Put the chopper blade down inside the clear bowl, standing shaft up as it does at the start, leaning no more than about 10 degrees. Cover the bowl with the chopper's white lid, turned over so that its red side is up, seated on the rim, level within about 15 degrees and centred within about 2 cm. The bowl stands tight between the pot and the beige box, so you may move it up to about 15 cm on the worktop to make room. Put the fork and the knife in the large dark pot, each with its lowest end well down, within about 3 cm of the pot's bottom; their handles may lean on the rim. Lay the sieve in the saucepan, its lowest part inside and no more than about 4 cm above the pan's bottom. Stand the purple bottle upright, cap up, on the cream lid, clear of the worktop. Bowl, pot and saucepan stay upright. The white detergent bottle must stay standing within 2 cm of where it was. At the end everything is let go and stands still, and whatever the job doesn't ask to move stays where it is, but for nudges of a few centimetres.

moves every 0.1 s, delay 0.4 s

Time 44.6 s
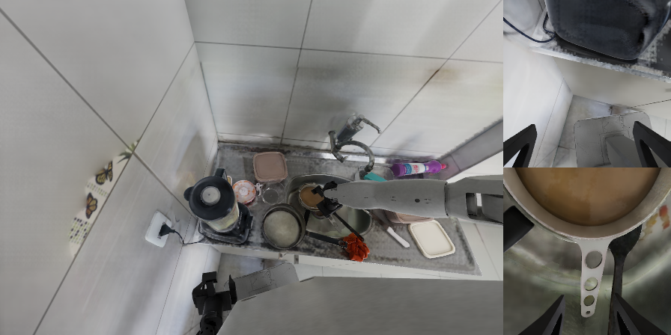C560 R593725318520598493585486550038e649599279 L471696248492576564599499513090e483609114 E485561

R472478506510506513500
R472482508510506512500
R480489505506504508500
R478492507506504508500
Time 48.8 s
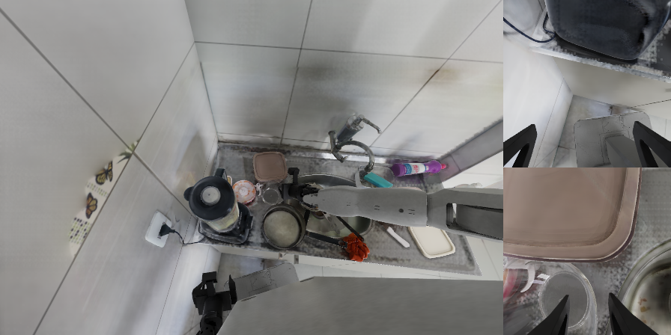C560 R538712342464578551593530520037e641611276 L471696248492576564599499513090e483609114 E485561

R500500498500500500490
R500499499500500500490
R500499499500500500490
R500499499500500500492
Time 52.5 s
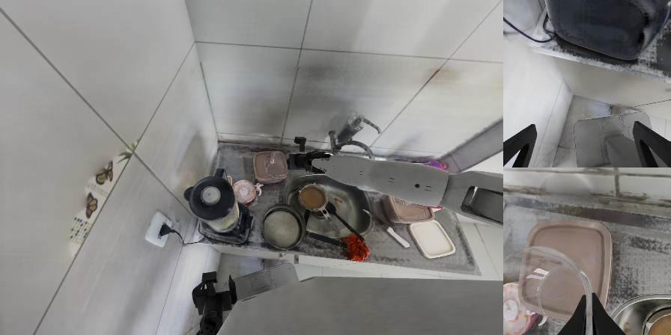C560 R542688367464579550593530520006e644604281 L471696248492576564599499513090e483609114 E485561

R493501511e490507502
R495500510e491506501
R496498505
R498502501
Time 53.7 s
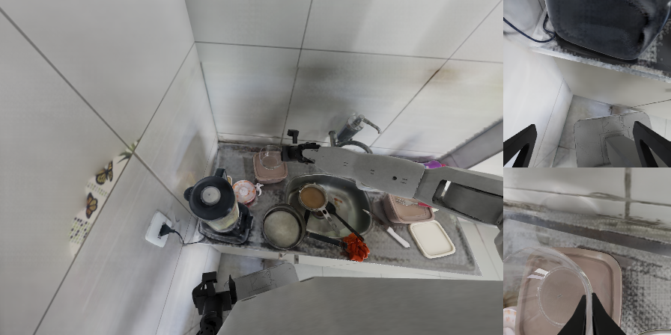C560 R537691378464578551593530520006e635609285 L471696248492576564599499513090e483609114 E485561

R499497501
R500497501
R500498501
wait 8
R500498500
hold
hold
R501499500500500500528
R500499500500500500528
R500499500500500500518
hold
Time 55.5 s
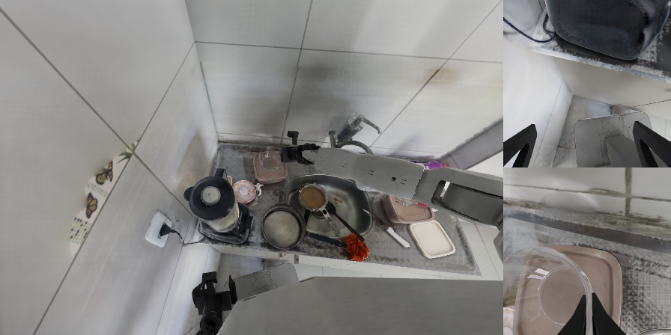C560 R537692377463578551593530520006e635609285 L471696248492576564599499513090e483609114 E485561

hold
hold
hold
R502485497
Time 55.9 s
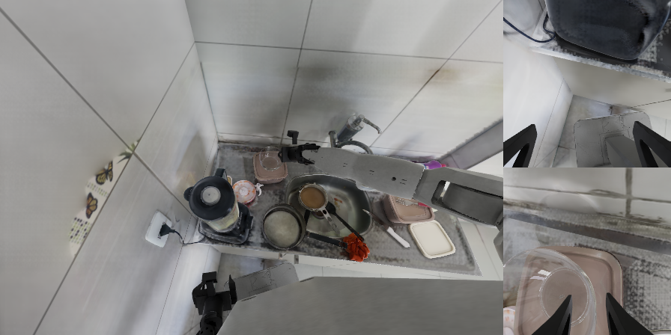C560 R537692378463578551593531520032e635609285 L471696248492576564599499513090e483609114 E485561

R503471494
R505472482502502498510
R509482473503504496510
R505493472502502498505
R504505465500502497500
R504506463502504496500e508506481
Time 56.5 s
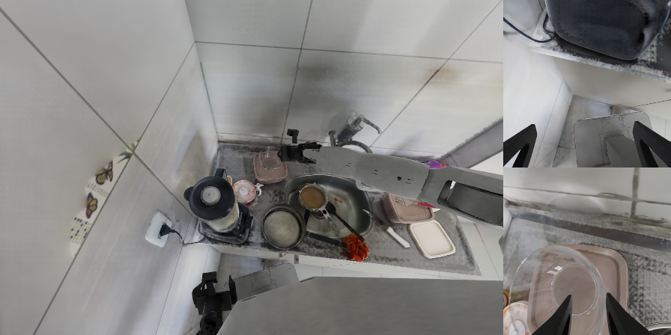C560 R536685376463577552593531520035e637608284 L471696248492576564599499513090e483609114 E485561

R502503460503504496500e509507479
R501506469
R496509473501502497500
R491509474504504496500
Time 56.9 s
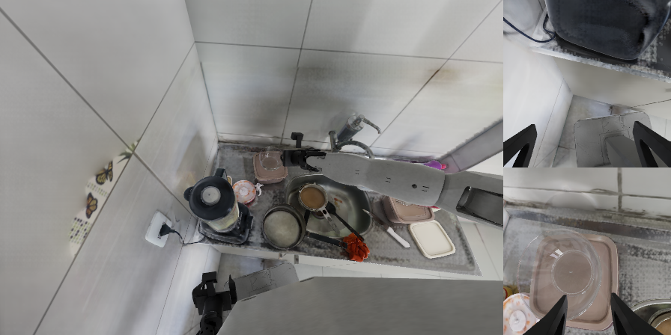C560 R539682366470577557595525517042e643606280 L471696248492576564599499513090e483609114 E485561

R484509468504505496500
R482507473
R478512480500501499500
R475513488502503497500
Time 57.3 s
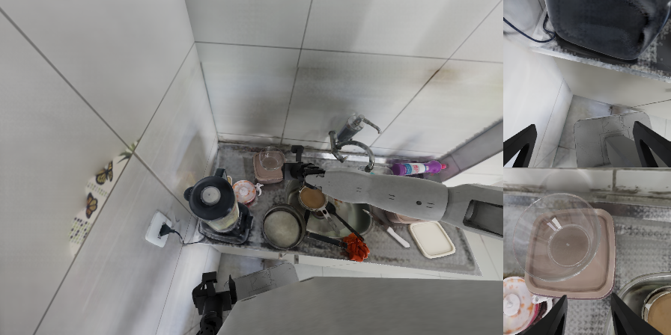C560 R540684355478576561597519512042e644609275 L471696248492576564599499513090e483609114 E485561

R470513491503505497500e467530493
R471508489e475523492
R472514484500501499500
R477516488501502497500
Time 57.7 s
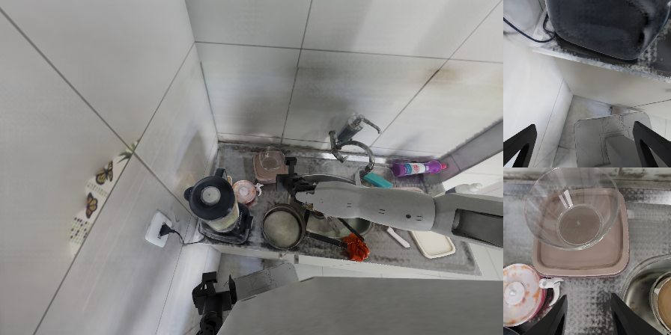C560 R534689345483574565599514509042e639615272 L471696248492576564599499513090e483609114 E485561

R476517489501503497500
R471517482500503499500e448551428
R478518480e456540438
R481521479498502498500e460531449
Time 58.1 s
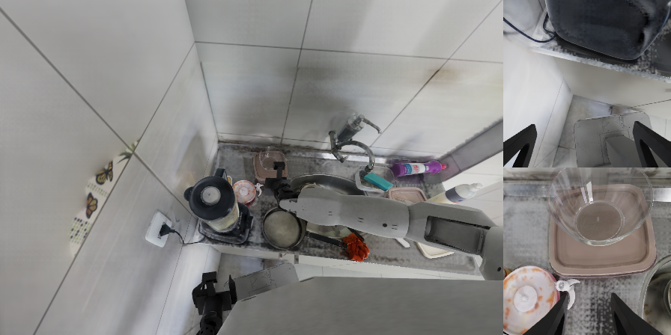C560 R524692344488572569599511506042e628626269 L471696248492576564599499513090e483609114 E485561

R482519480498502498500e467522462
R483514484
R486506491
R494501500501501499500e482507482
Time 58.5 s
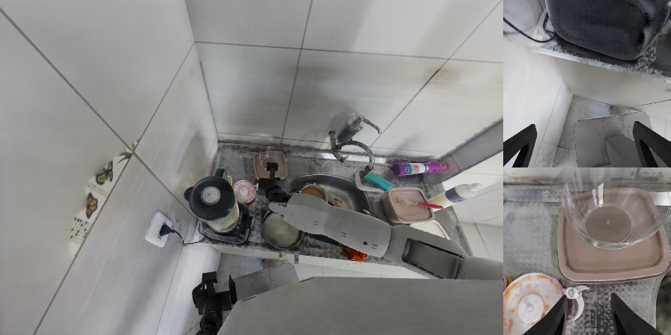C560 R517694344491569571600509503042e616638254 L471696248492576564599499513090e483609114 E485561

R496500502e479509477
R491505493
R485510484497499501500
R493506493e481506480
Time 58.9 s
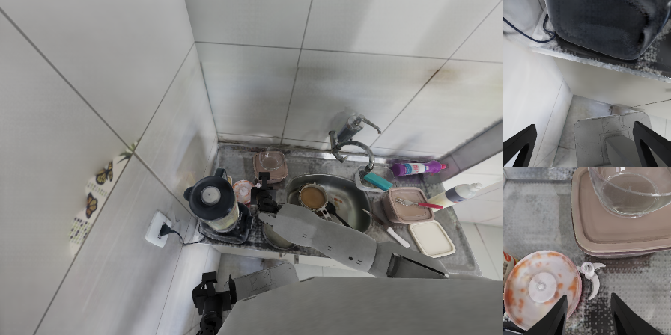C560 R512699338493571570600508503042e607644244 L471696248492576564599499513090e483609114 E485561

R498501500e485504482
R499501497
R493503491
R499501498
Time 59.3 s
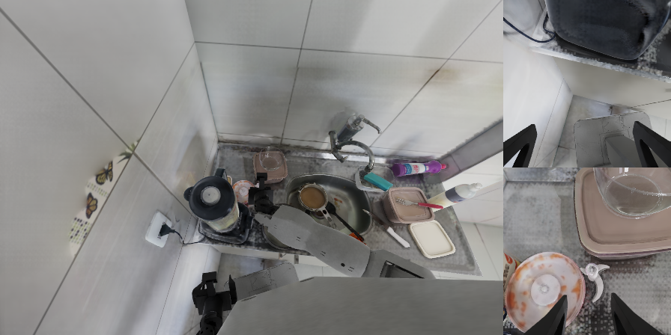C560 R509700337494570571600507502042e601646239 L471696248492576564599499513090e483609114 E485561

R502499501
R502499501
hold
hold
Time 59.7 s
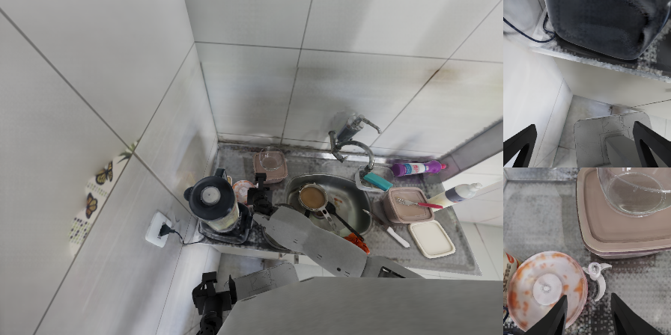C560 R508700337494571571600508501042e598647235 L471696248492576564599499513090e483609114 E485561

hold
R500508505
R500517511
R502518514e480503493
R500511516e476504490
R495504505
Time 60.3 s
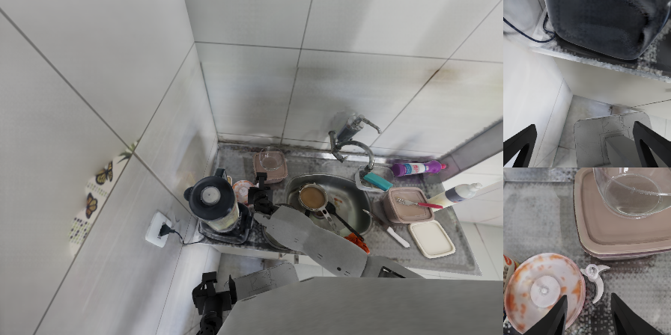C560 R509701337494571570600508501042e598648235 L471696248492576564599499513090e483609114 E485561

R491507499
R498508504e485501493
R500507508e483501492
R500502505
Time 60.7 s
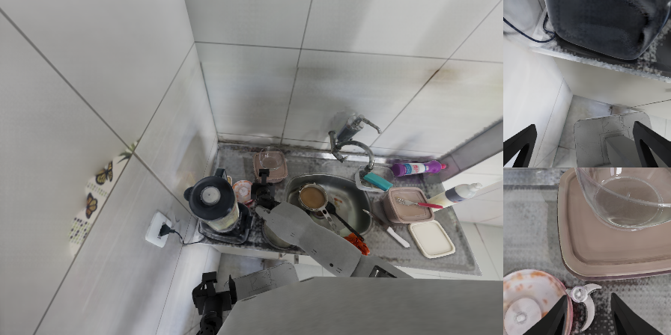C560 R510707344495570571600507500042e592649234 L471696248492576564599499513090e483609114 E485561

R494503499
R496503503
R499504506e485500494
R499503507e483501492
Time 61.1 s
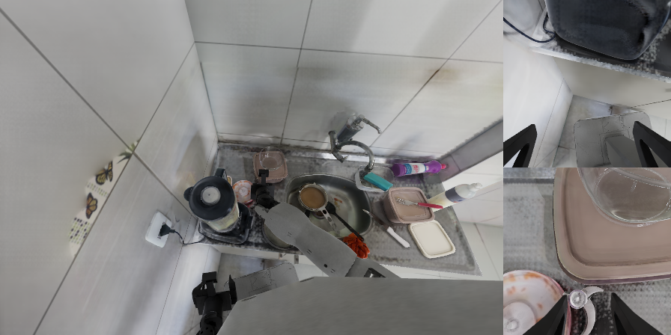C560 R511710346496570571600506500042e588649232 L471696248492576564599499513090e483609114 E485561

R496502503
R493502497500500500495
R499501499500500499495
R500498501500500500492
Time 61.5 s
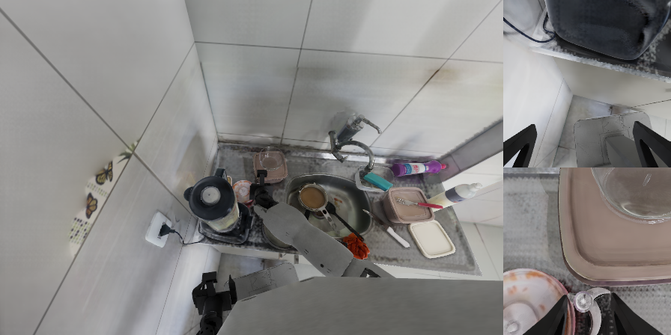C560 R511712348495570571600506501042e586650231 L471696248492576564599499513090e483609114 E485561

R500497501500500500492
R500498500500500500492
R500499500500500500492
R500498500500500500492
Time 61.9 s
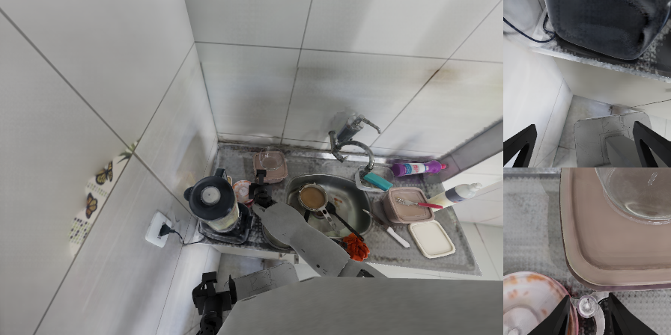C560 R509713348495571571600507501036e583650230 L471696248492576564599499513090e483609114 E485561

R500498500501500500492
R500499500500500500492
R500499500500500500492
R499498501500500500495
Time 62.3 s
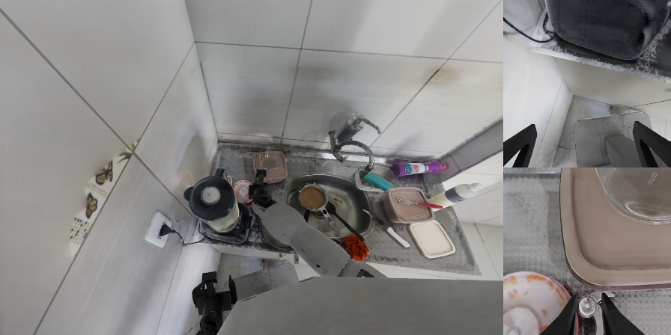C560 R509713348495571571600507501022e583650230 L471696248492576564599499513090e483609114 E485561

R500499500500500500495
R500498500500500500506
hold
hold
